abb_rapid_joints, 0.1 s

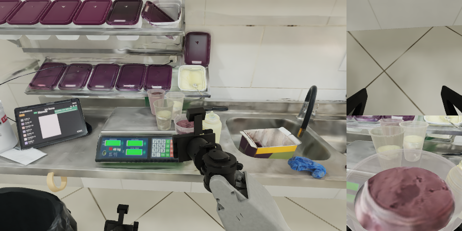R joints -28 -14 36 126 -58 -55 -59, 582 18 182, 94 23 -27, 24 -97 0, 69. L joints -7 8 0 -93 1 36 1, 586 277 -302, 77 4 -64, -3 -99 -10, 89. Torso joints -491. Base. Camera 151 59 494, 88 0 -48, 1 -100 0
T_ROB_R: MoveAbsJ [-28.0,-13.8,36.0,125.8,-58.0,-54.6,-59.3], vmax, fine, tool0;
T_ROB_R: g_MoveTo 69.4;
T_ROB_L: MoveAbsJ [-6.6,7.5,-0.2,-92.7,1.1,36.1,0.9], vmax, fine, tool0;
T_ROB_L: g_MoveTo 89.1;
Set_torso [-491.5];
Set_base [0.0,0.0,0.0];

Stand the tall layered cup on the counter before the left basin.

T_ROB_R: MoveAbsJ [-26.7,-15.5,35.2,126.9,-58.2,-54.6,-59.5], vmax, fine, tool0;
T_ROB_R: g_MoveTo 64.9;
T_ROB_L: MoveAbsJ [-6.6,7.5,-0.2,-92.4,1.1,35.9,0.9], vmax, fine, tool0;
Set_base [-0.1,0.0,0.0];
